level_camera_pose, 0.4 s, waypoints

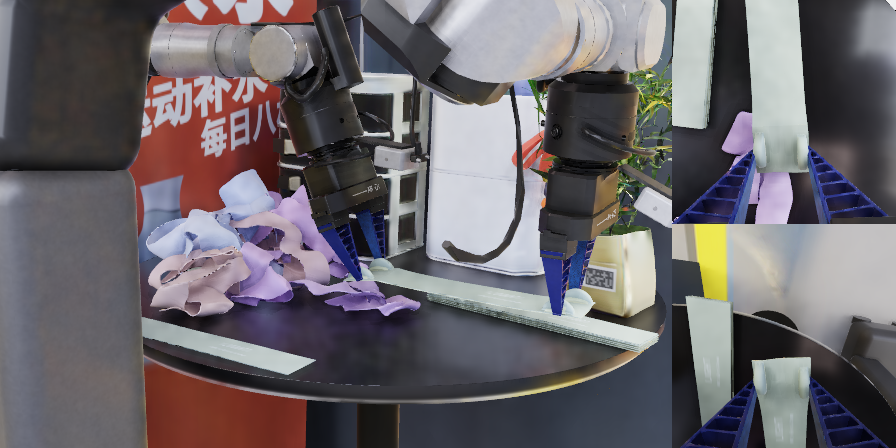R 250 263 867, 3 100 5, -56 6 -82, 49. L 43 263 1006, 35 92 -18, -58 6 -81, 49. Camera 329, 0 20 98, 100 0 0
R562566467503600505444506418049 L511566502535592482442506419049

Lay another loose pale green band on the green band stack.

R577567473513598515436520426036 L529566515551583478435520426036
